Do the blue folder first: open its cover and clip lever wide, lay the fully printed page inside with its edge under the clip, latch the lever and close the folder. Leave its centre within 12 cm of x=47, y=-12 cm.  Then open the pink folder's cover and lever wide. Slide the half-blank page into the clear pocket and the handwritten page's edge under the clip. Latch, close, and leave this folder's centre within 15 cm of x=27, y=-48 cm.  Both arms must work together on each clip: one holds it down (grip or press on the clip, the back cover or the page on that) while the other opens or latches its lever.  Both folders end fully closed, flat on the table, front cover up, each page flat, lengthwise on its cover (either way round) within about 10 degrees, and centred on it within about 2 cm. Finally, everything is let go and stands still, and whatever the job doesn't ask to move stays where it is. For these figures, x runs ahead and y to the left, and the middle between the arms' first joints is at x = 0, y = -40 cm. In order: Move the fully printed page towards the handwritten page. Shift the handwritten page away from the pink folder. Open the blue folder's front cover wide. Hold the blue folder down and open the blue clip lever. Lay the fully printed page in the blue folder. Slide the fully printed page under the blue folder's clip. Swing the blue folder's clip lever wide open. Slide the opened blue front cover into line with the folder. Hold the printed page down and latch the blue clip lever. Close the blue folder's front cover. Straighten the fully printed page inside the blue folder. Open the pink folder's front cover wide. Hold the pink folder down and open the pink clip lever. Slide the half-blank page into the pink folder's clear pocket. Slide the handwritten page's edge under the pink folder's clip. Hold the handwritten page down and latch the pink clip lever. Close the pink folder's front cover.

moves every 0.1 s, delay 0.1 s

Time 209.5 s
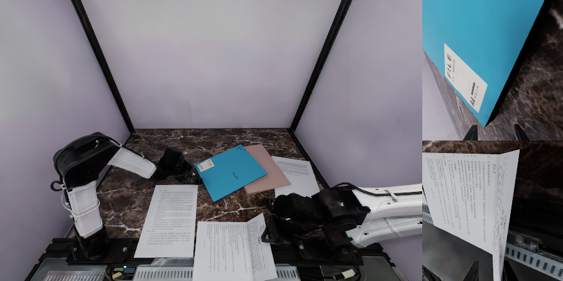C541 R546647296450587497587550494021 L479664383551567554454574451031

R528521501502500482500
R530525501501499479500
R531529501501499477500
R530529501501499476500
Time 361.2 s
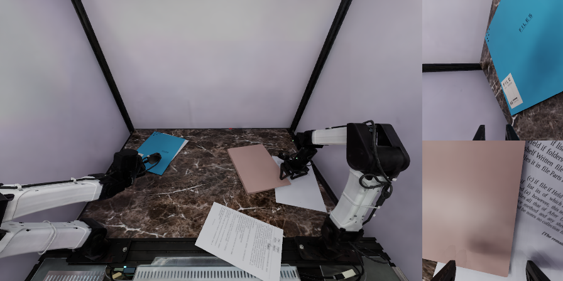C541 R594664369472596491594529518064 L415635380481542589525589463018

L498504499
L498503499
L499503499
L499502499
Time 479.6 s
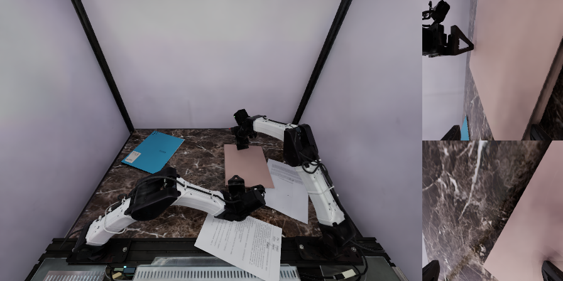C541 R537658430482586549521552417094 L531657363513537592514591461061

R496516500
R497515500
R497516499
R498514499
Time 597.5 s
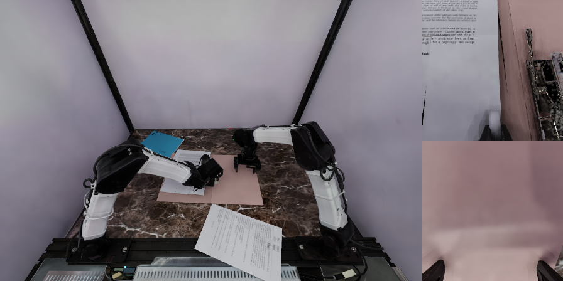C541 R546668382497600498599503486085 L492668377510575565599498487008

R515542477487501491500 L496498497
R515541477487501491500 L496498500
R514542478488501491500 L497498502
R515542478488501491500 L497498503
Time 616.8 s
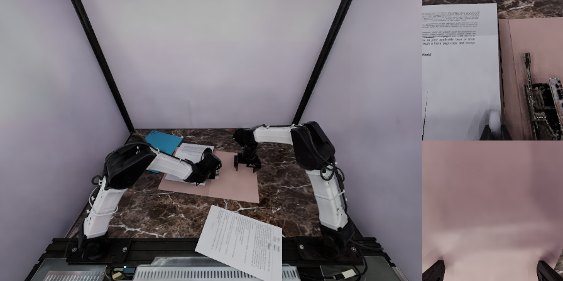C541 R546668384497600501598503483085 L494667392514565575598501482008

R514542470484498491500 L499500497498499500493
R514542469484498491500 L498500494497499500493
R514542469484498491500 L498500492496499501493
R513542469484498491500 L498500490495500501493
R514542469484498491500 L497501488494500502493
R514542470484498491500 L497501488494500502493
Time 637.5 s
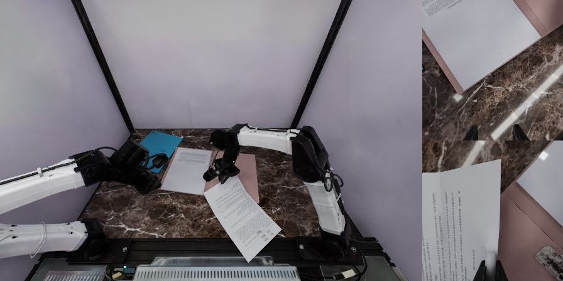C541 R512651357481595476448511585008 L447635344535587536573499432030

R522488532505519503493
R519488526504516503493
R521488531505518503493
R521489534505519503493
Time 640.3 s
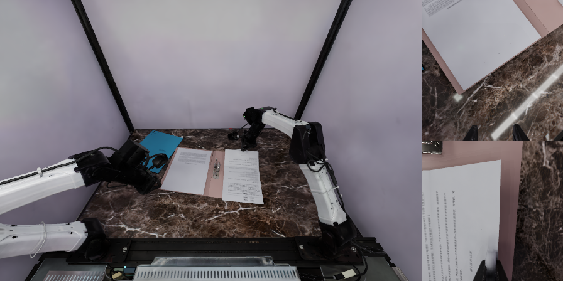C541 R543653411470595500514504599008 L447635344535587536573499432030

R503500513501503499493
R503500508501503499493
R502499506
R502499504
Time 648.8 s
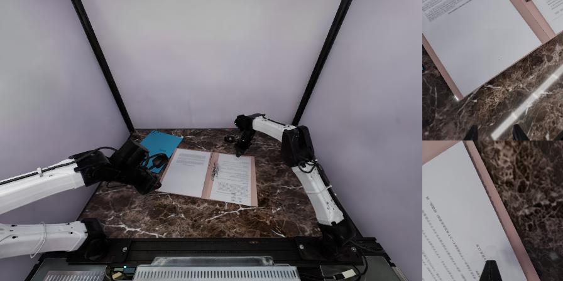C541 R538663408476597497561517577000 L447635344535587536573499432030

R512479513501530500500
R514479513501531500500
R515479513501531499500
R515479513501531499500
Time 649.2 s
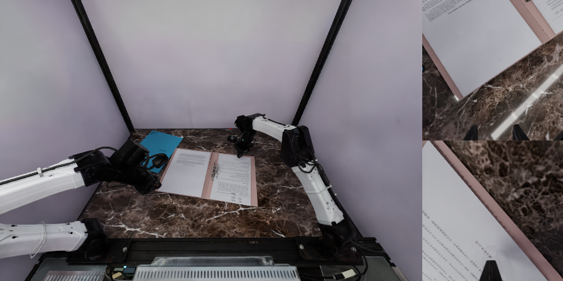C541 R540664406478597495581521555000 L447635344535587536573499432030

R516479514501531499500
R516479514502532499500
R517479515502532499500
R517479515503532499500
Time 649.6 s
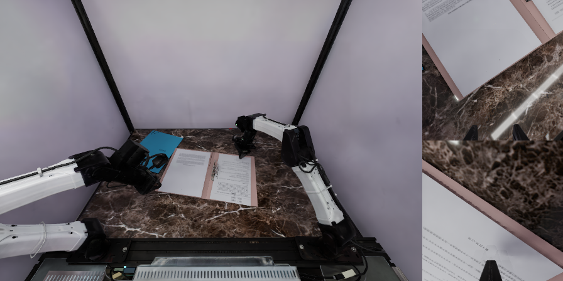C541 R542664404479598493593522530000 L447635344535587536573499432030

R517480514503531498500
R517480514502531498500
R516480514502531498500
R517481514502531498500
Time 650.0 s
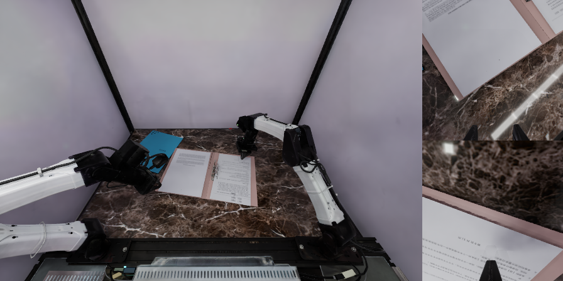C541 R544663402480598492598520503000 L447635344535587536573499432030

R517481515503531497500
R516481515504529497500 L511503509501504502510
R515482515505527497500 L522506519503508505510
R514481515505524497500 L531507526504511506507
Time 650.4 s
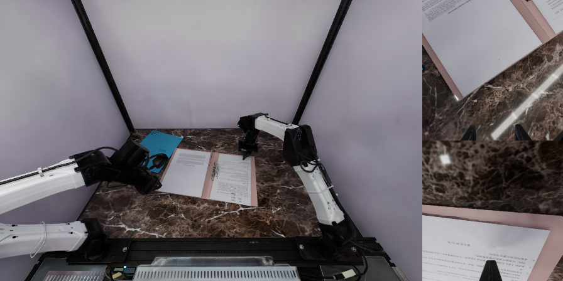C541 R546663401482598491596516477000 L447636345534587535573499431037

R515483515505523497500 L539503533507513505509
R515484515505522497500 L543497536510515503508
R515484516506521498500 L543491535512515502505
R514492516507516498500 L544492536512516503509
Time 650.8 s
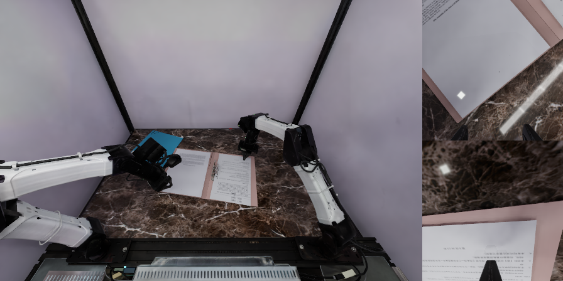C541 R547663400483598491590512459000 L456642352529591530566504425048

R513499516507510498500 L543496535511516504509
R511503517509506499500 L540497533510516505506
R509500521511504500500 L541497533510516505509
R508499522511504500500 L542497533509516505509
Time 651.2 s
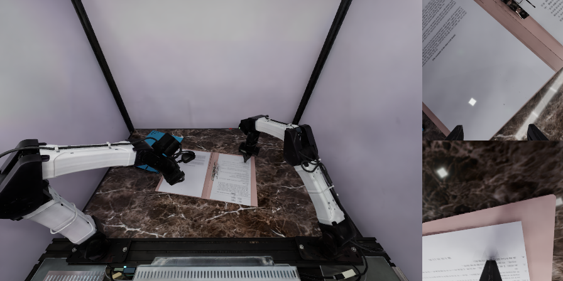C541 R548667398485598489587508451000 L467645362528591531555511417057

R508496523511503500500 L541497531509516505506
R508498522510503500500 L541499531509516506508
R508500522510503500500 L540500530509517506508
R508502522510503500500 L539500529508517506506
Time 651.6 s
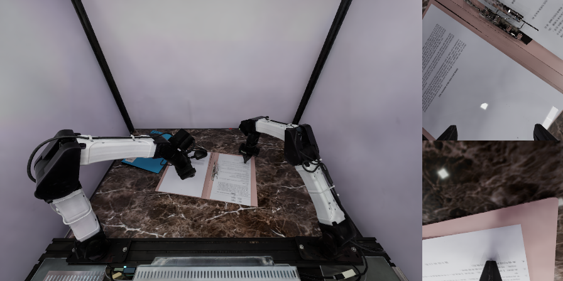C541 R548667398484598489587508451000 L477647372527591532543518412069

R509506520509503499500 L539501529507517507509
R511510518507503498500 L538501528507517508509
R512513516506502497500 L536502525506516508505
R513517513504502496500 L535504522505516509509
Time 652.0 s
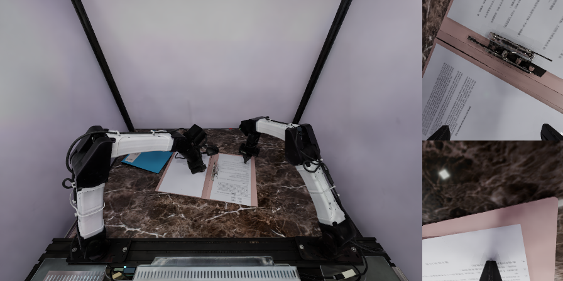C541 R548667398484598490586509451000 L489649382527590534530525408080

R514520511503502495500 L534506521505517510508
R516523509502502495500 L533506521505516510506
R517526507501502494500 L530506518504516510509
R517528506501502494500 L525505513503514510509
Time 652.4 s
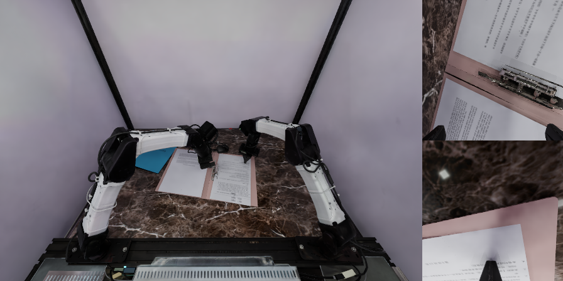C541 R548667398484598490586509451000 L500652392526590534516531406089

R518530505500502493500 L521503509502513509505
R518531504500502493500 L517503505502511508500
R519532503499502493500 L513502502501509507500
R519533503499502493500 L511503500501508507500
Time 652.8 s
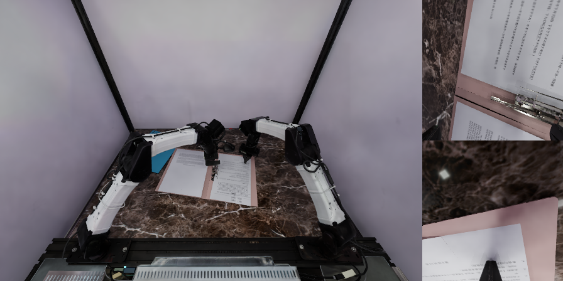C541 R548667398484598490586509451000 L507653398525591534505534406096

R519534503499502493500 L508501497501507506500
R520536501498502492500 L506500495500505505500
R521538500497502491500 L503500492500504504500
R522541498496502491500 L504498493500503502500
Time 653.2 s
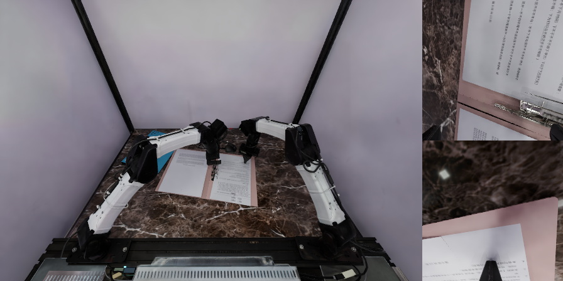C541 R548667398484598490586509451000 L508655399523591534500534406096

R523543497496502491500 L503498493500503502500
R523544496495502490500 L503498493500503502500
R523544496495502490500 L503498494
R523544496495502490500 L503497496
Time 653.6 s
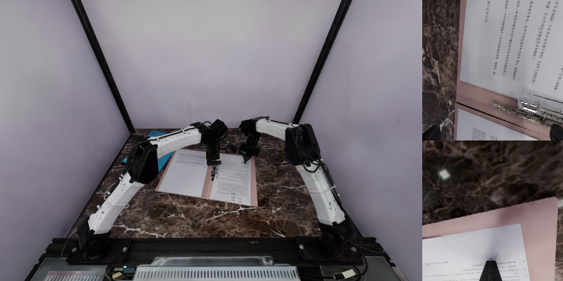C541 R548667398484598490586509451000 L508655398522592533498534406096

R523544496495502490500 L502497499
R523544496495502490500 L501498502
R523544496495502490500 L500499502
R523544496495502490500 L500499502
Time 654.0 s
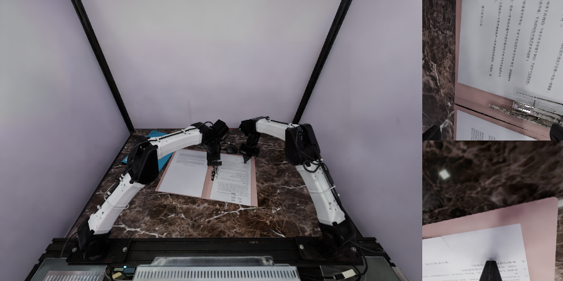C541 R548667398484598490586509451000 L509654397522592533496534406096

R523544497495502490500 L499502501
R523544496495502490500 L499502501
R523544497495502490500 L499502501
R523544497496502490500 L499502501
R523544497496502490500 L499502501
R523544497496502490500 L499502501
R523544496495502490500 L499502500
R523544496495502490500
R523544496495502490500
R523544496495502490500 L496504494
R523544496495502490500 L493507486498501500500
R523544496495502490500 L493510486
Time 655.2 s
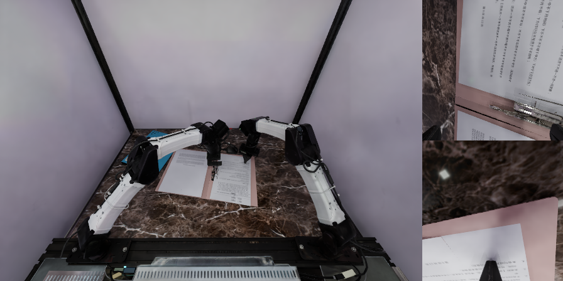C541 R548667398484598490586509451000 L509657396521592532496533406096

R523544496495502490500 L499497493500501497500
R523544496495502490500 L501498495
R523544496495502490500 L502503496499501498500
R523544496495502490500 L499508493499501500500
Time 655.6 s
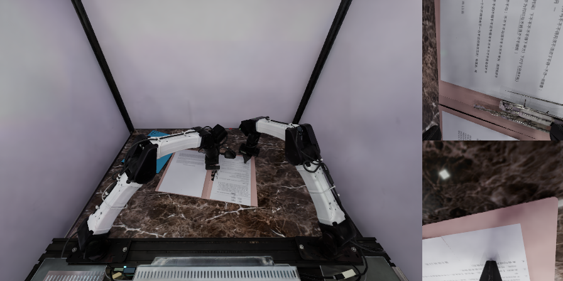C541 R548667398484598490586509451000 L507660394521593531496532405096

R523544497495502490500 L497512491498501501500
R523544497495502490500 L495517489497501502500
R523544496495502490500 L493522487496501504500
R522544497496502490500 L491526485495501505500
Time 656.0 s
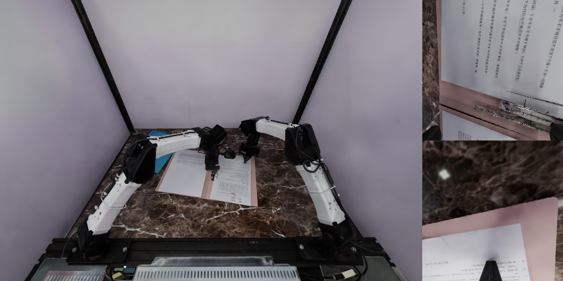C541 R548667398484598490586509451000 L507660394522592531496533406096

R522544497496502491500 L489530482494501506500
R523544497495502490500 L488534480493501507500
R523544496495502490500 L486537479492501509500
R523544496495502490500 L486536480492501509500
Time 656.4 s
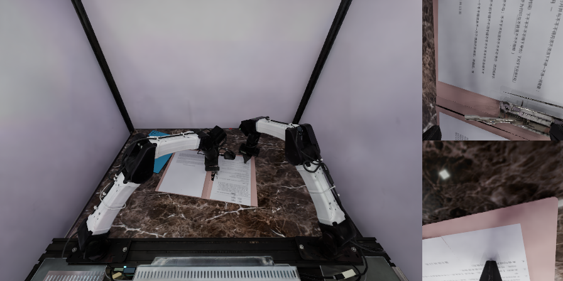C541 R548667398484598490586509451000 L507661394522592532496533406096

R523544497496502490500 L484538478491501510500
R523544497495502490500 L483541477491501510500
R523544496495502490500 L482543476491501511500
R523544496495502490500 L482541477491501511500
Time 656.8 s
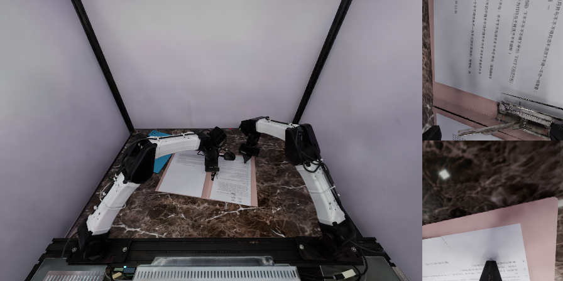C541 R548667398484598490586509451000 L507662393522592531496533406096

R523544497496502490500 L481543476490501512500
R523544497495502490500 L480545475490501512500
R523544496495502490500 L479547474489501513500
R523544496495502490500 L478549474489501513500
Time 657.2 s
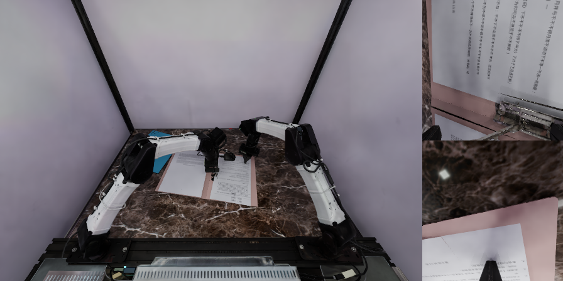C541 R548667398484598490586509451000 L507662393523592531496533406096

R523544497496502490500 L478548474489501513500
R523544497495502490500 L478547474489501513500
R523544496495502490500 L478547474489501513500
R523544496495502490500 L478546475489501513500
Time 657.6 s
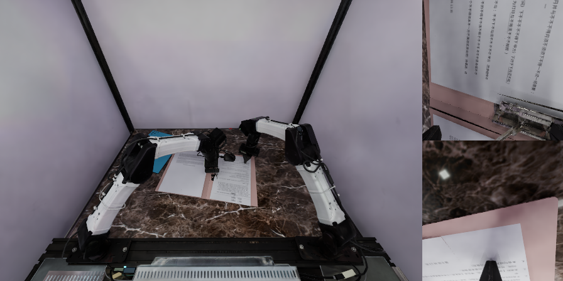C541 R548667398484598490586509451000 L507663392523592531495533406096

R523544497495502490500 L478546475489501513500
R523544497495502490500 L478546475489501513500
R523544497495502490500 L478546475489501513500
R522544497496502491500 L478546475489501513500
R522544497496502491500 L478546475489501513500
R523544497496502490500 L478546475489501513500
R523544496495502490500 L479546475489501513500
R523544496495502490500 L478546471492497513475
R523544496495502490500 L477546468495495513475
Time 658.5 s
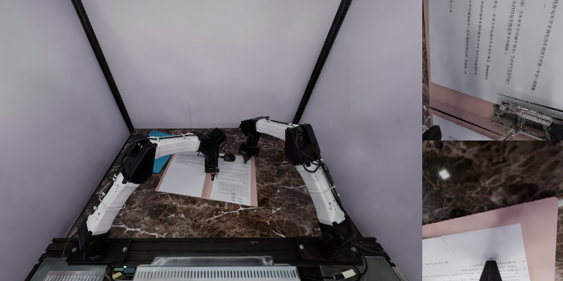C541 R548667398484598490586509451000 L507663392522592531495533406091

R523544496495502490500 L477544469497494512483
R523544496495502490500 L477539476503493511494
R523544496495502490500 L479538475507494510495
R523544496495502490500 L479538476506495510500
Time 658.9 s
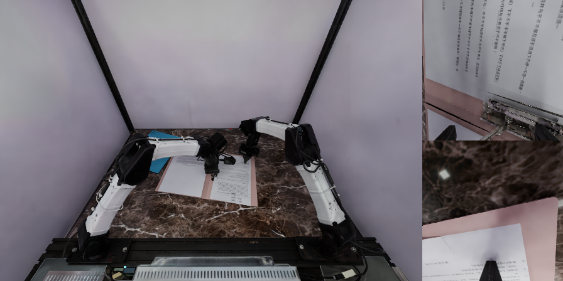C541 R548667398484598490586509451000 L506663389521590538499539408068

R523544496495502490500 L481536477509494509500
R523544496495502490500 L482533478510494508500
R523544496495502490500 L482534478506495509500
R523544496495502490500 L483535480500496509500
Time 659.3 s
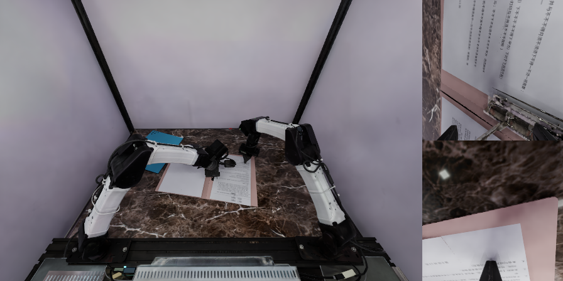C541 R548667398484598490586509451000 L505662388519581555504556417066

R523544497495502490500 L484536481495498509500
R523544496495502490500 L483538480492499509500
R523544497495502490500 L483538480491500509500
R523544497496502490500 L483538480491500509500
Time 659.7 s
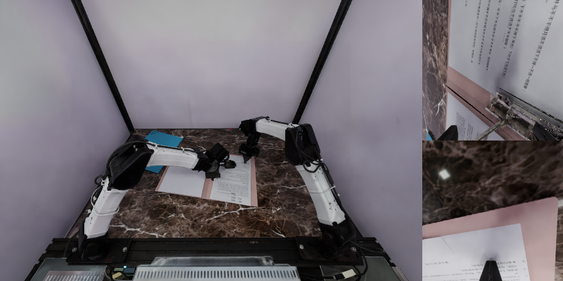C541 R548667398484598490586509451000 L505662388517578560505560420066

R523544497496502490500 L483538480491500509500
R523544497496502490500 L483538480491500509500
R523544496495502490500 L485534480497497507493
R523544496495502490500 L487530480503494506493
R523544496495502490500 L489525480506493505494
R523544496495502490500 L491519479506494504500
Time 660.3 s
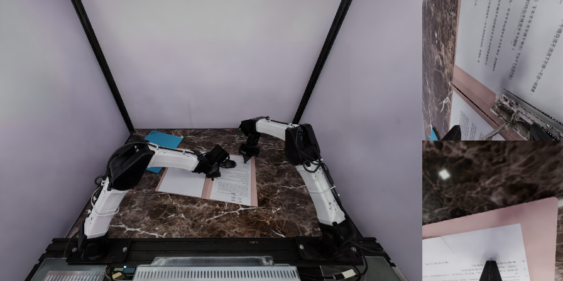C541 R548667398484598490586509451000 L505661389516575565508564424060

R523544496495502490500 L493513479502498503500
R523544496495502490500 L494508481499502501500
R523544496495502490500 L496503481496506500500
R523544496495502490500 L498498480494508499500
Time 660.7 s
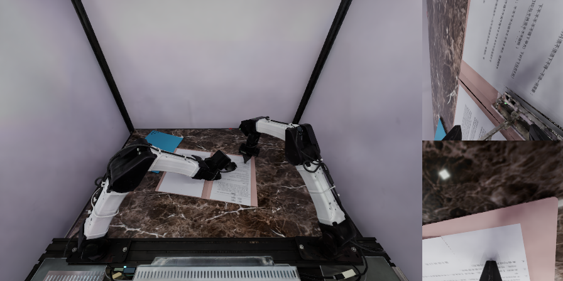C541 R548667398484598490586509451000 L505661388514567573513572431059

R523544496495502490500 L496497478490509502490
R523544497495502490500 L496497476486510503490
R523544496495502490500 L495499474482510504488
R523544497495502490500 L495502472478510505493
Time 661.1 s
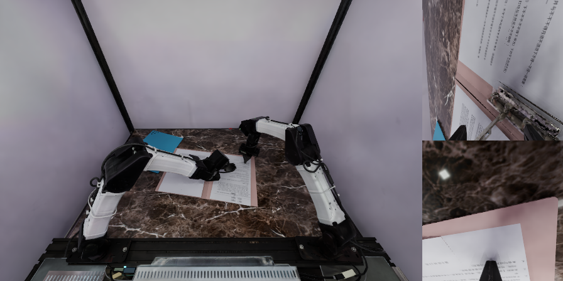C541 R548667398484598490586509451000 L504660385517571569509568427049

R523544497496502490500 L495503473477509506490
R523544497496502490500 L495504473476509506493
R523544497496502490500 L495505475476508506491
R523544496495502490500 L494507476476507507495
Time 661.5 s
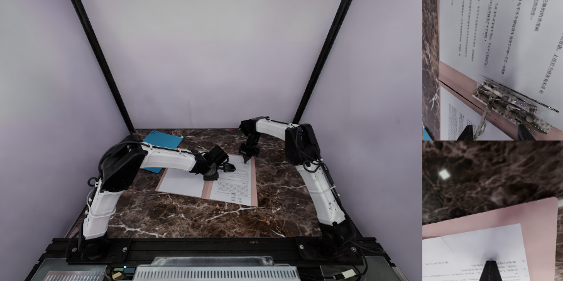C541 R548667398484598490586509451000 L503661381517582555502556417038

R523544496495502490500 L495510477476506509492
R523544496495502490500 L495514477476505510494
R523544496495502490500 L494515477480505509500
R523544496495502490500 L494518475481505509495
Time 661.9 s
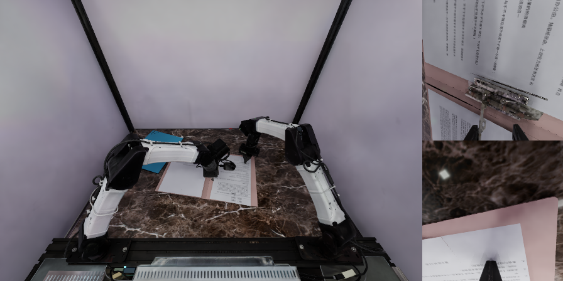C541 R548667398484598490586509451000 L503660380513590542498543410029

R523544496495502490500 L493520474482505509495
R523544496495502490500 L494521476482504510500
R523544496495502490500 L493521476483504509500
R523544496495502490500 L493519477485503507500
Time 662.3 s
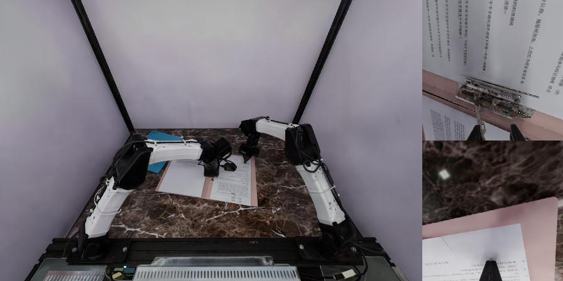C541 R548667398484598490586509450000 L503662379509593535495536407025

R523544497495502490500 L493517478487503505500
R523544496495502490500 L493515480488502504500
R523544497495502490500 L495514481489502503500
R523544497496502490500 L495513482490502503500
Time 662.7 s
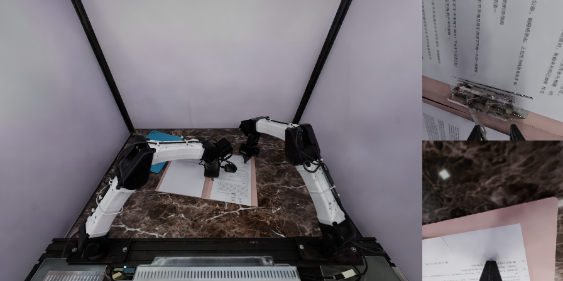C541 R548667398484598490586509450000 L503663377507595532493532406025

R523544497496502490500 L495512484491502502500
R523544497496502490500 L495509487493502502500
R523544496495502490500 L496506490495501502500
R523544496495502490500 L497503493497501502500
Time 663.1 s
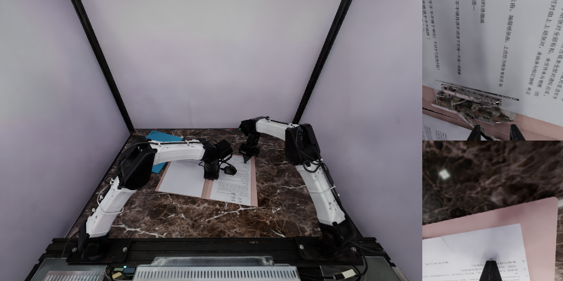C541 R548667398484598490586509450000 L503665374506596526492526404025

R523544496495502490500 L497502496
R523544496495502490500
R523544496495502490500 L499499502
R523544496495502490500 L500499503
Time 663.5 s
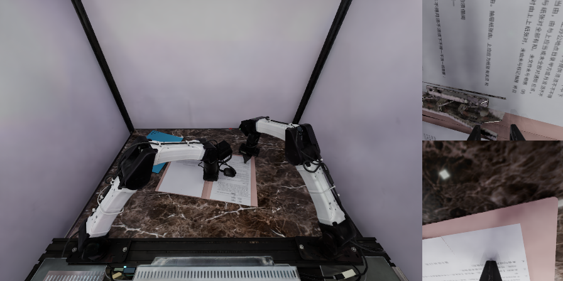C541 R548667398484598490586509450000 L502667372506598522491522403025

R523544496495502490500 L500499503
R523544497495502490500 L500499503
R523544496495502490500 L500499503
R523544497495502490500 L500499503
R523544497496502490500 L500499502
R523544497496502490500 L500499502
R523544497496502490500 L500499502
R523544496495502490500 L500499502
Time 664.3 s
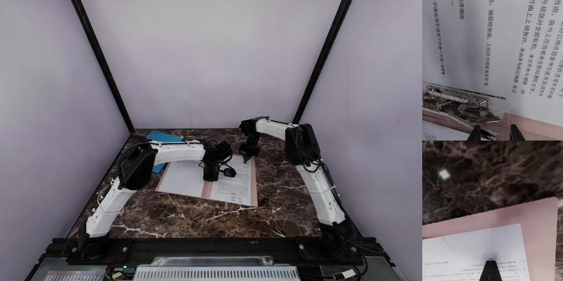C541 R548667398484598490586509450000 L502667372505597522490523403025

R523544496495502490500 L501498502
R523544496495502490500 L500498502
R523544496495502490500 L500498502
R523544496495502490500 L500498502
R523544496495502490500 L500501501
R523544496495502490500 L499503500499500500500
R523544496495502490500 L499505499499500501500
R523544496495502490500 L498507498498500502500
R523544496495502490500 L498509497497500502500
R523544496495502490500 L498511497497500503500
R523544497495502490500 L497514495496500503500
R523544496495502490500 L496516494496500504500
R523544497495502490500 L496513494496500503500
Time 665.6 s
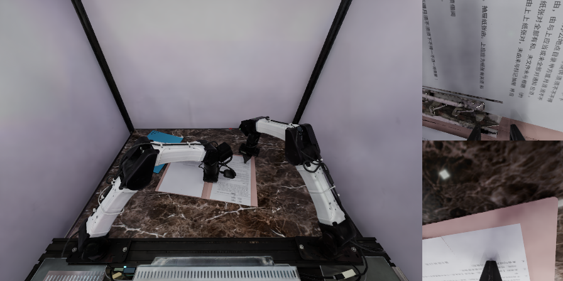C541 R548667398484598490586509450000 L501669372504598522490522403025

R523544497496502490500 L495513493496500503500
R523544497496502490500 L494515492495500504500
R523544497496502490500 L493517491494500504500
R523544496495502490500 L492519490494500505500
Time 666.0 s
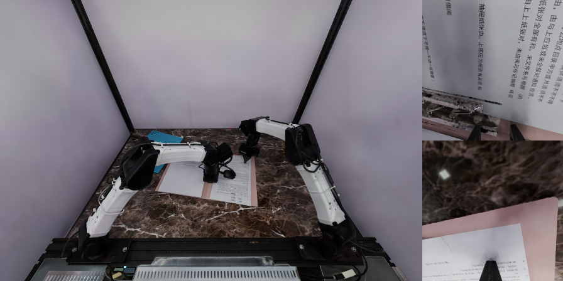C541 R548667398484598490586509450000 L501669372503598522490522403025

R523544496495502490500 L491522489493500506500
R523544496495502490500 L490524488493500506500
R523544496495502490500 L490524488493500506500
R523544496495502490500 L489524488493500506500
R523544496495502490500 L490523488493500506500
R523544496495502490500 L490524488493500506500
R523544496495502490500 L490524488493500506500
R523544496495502490500 L490523488493500506500
R523544496495502490500 L489524488493500506500
R523544497495502490500 L490523488493500506500
R523544496495502490500 L490524488493500506500
R523544497495502490500 L490523488493500506500
R523544497496502490500 L492513491494500505500
R522544497496502490500 L494503493495500504500
R523544497496502490500 L496494495497500503500
R523544496495502490500 L499484498498500501500
R523544496495502490500 L503475501500500499500
R523544496495502490500 L505467503501500498500
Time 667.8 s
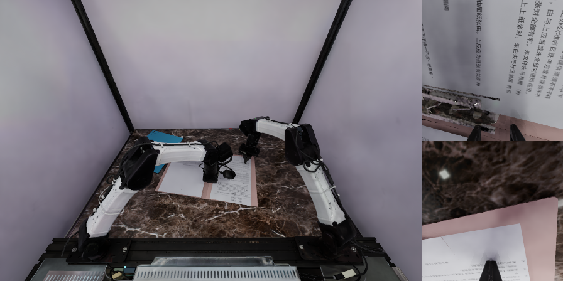C541 R548667398484598490586509450000 L500668371502598521490521403025

R523544496495502490500 L507470504502499497500
R523544496495502490500 L510474506503499495500
R523544496495502490500 L510480505503499495500
R523544496495502490500 L510482505503500495500
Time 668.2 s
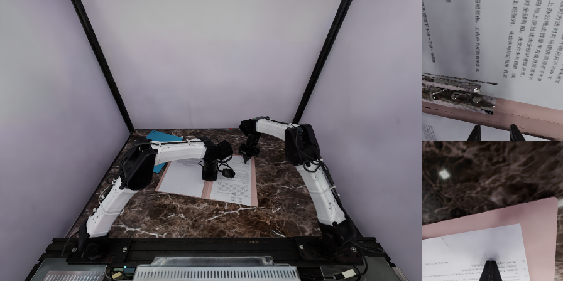C541 R548667398484598490586509450000 L499665370499598519489518402025

R523544497495502490500 L511482506503500494500
R523544497495502490500 L512482507503500494500
R523544497495502490500 L512482506503500494500
R523544497496502490500 L510485505503500495500
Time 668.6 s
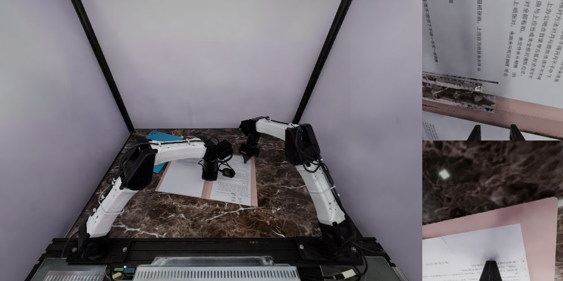C541 R548667398484598490586509450000 L500664371500598519489519402025

R522544497496502490500 L505491502501500497500
R523544497496502490500 L502494500
R523544497495502490500 L502494500
R523544496495502490500 L502494501
R523544496495502490500 L501495501
